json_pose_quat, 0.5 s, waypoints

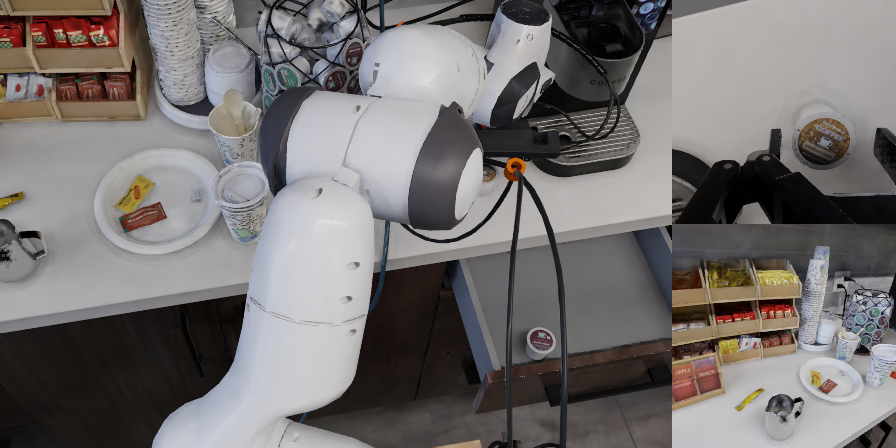R 548 -399 63, -3 0 -100, 17 99 -1, 69. Camera -212 -27 1107, 55 -8 -83, -14 -99 0
{"arm": {"position": [0.548, -0.399, 0.063], "rotation": [0.013, -0.087, -0.996, 0.003], "gripper": 0.069}}

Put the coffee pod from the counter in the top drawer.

{"arm": {"position": [0.556, -0.402, 0.030], "rotation": [0.002, -0.090, -0.996, -0.001], "gripper": 0.025}}
